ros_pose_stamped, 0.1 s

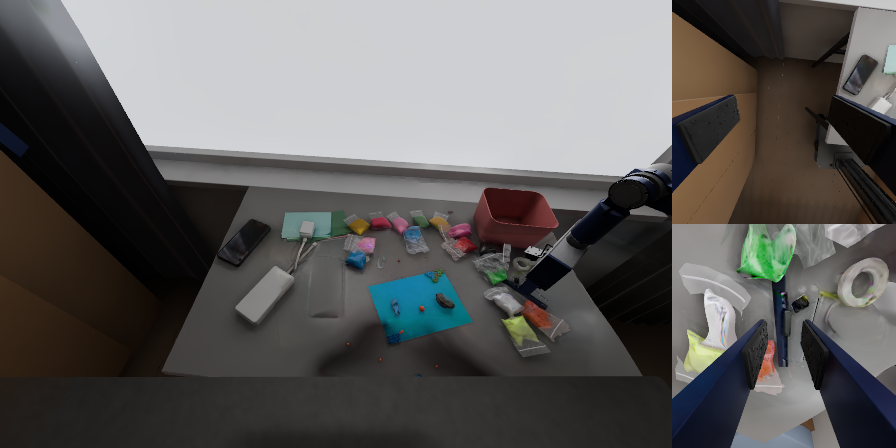R 450 -481 40, 0 1 -100, 62 -78 0, 31. L 531 593 376, 18 0 -98, -1 -100 0, 86. Base. Head 0 49. Camera 117 -2 646, 66 0 -75, 0 -100 0
right_pose: {position: {x: 0.4504, y: -0.4808, z: 0.0400}, orientation: {x: -0.944, y: -0.329, z: -0.003, w: 0.004}}
right_gripper: {position: 0.0313}
left_pose: {position: {x: 0.5306, y: 0.5927, z: 0.3758}, orientation: {x: -0.996, y: 0.004, z: -0.092, w: 0.002}}
left_gripper: {position: 0.0860}
base: {forward: 0.0000, left: 0.0000, turn_left: 0.000}
head: {pan: 0.000, tilt: 0.848}

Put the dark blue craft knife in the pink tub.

right_pose: {position: {x: 0.4507, y: -0.4806, z: 0.0289}, orientation: {x: -0.944, y: -0.329, z: -0.003, w: 0.004}}
right_gripper: {position: 0.0317}
left_pose: {position: {x: 0.5306, y: 0.5928, z: 0.3757}, orientation: {x: -0.996, y: 0.004, z: -0.092, w: 0.002}}
head: {pan: 0.000, tilt: 0.846}
